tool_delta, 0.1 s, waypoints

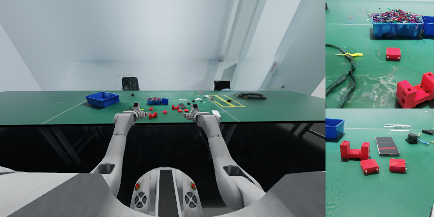R 242 453 754, 0 44 90, 100 0 0, 119. L -197 443 762, 2 43 90, 100 -2 -1, 119. Base. Camera 574, 0 46 89, 100 0 0

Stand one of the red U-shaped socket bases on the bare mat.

R499500500500500500500 L500500500 B528491494
